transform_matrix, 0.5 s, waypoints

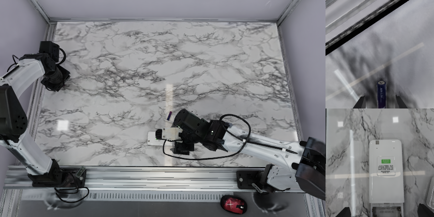R 149 -46 60, 2 51 -86, 100 -3 0, 79. L 400 455 15, 12 23 -97, 86 -51 -1, 33. Camera 20 -7 863, 30 0 -95, 1 -100 0
right matrix: 0.028 0.999 0.015 0.149 0.858 -0.032 0.513 -0.046 0.514 -0.001 -0.858 0.060; gripper: 0.079
left matrix: 0.493 0.861 0.120 0.400 0.830 -0.508 0.231 0.455 0.260 -0.014 -0.966 0.015; gripper: 0.033

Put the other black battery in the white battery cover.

right matrix: 0.030 0.999 0.014 0.149 0.855 -0.033 0.518 -0.046 0.518 -0.004 -0.856 0.060; gripper: 0.080
left matrix: 0.492 0.861 0.128 0.402 0.830 -0.508 0.231 0.454 0.264 -0.007 -0.965 0.018; gripper: 0.019
